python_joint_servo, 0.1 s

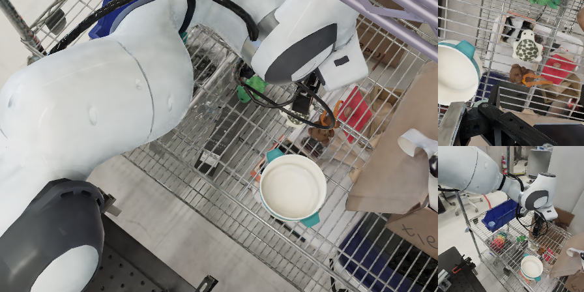R joints 17 50 -25 -79 17 125 62, 742 -42 165, 2 -9 -100, 95 31 -1, 88. Camera 352 -157 1075, 21 18 -96, 65 -76 0
arm.servo_j([0.293, 0.868, -0.440, -1.381, 0.298, 2.190, 1.087])
arm.gripper.move(0.088)

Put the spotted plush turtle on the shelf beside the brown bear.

arm.servo_j([0.299, 0.874, -0.451, -1.372, 0.295, 2.177, 1.094])
